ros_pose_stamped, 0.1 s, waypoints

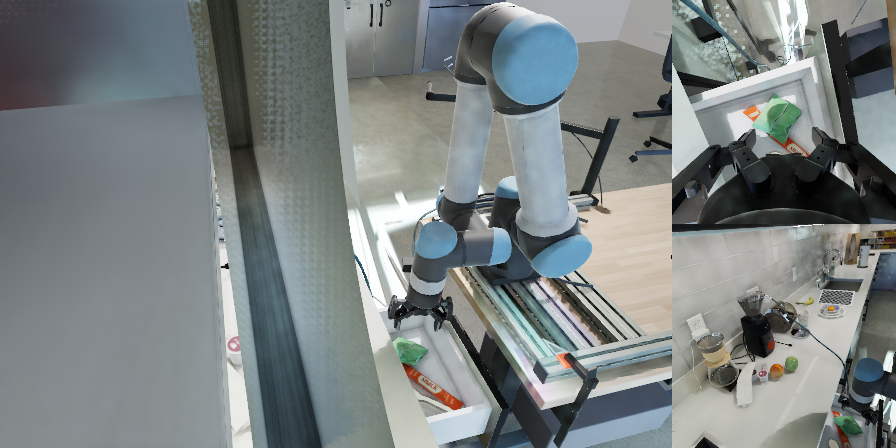R 267 92 -58, 1 -8 -100, -97 25 -3, 85. Camera 631 762 774, -19 -79 -58, -97 24 0
pose: {position: {x: 0.2672, y: 0.0917, z: -0.0578}, orientation: {x: 0.612, y: -0.790, z: 0.032, w: 0.021}}
gripper: {position: 0.0848}

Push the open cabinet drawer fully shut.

pose: {position: {x: 0.2561, y: 0.0975, z: -0.0253}, orientation: {x: 0.742, y: -0.668, z: 0.045, w: 0.042}}
gripper: {position: 0.0850}
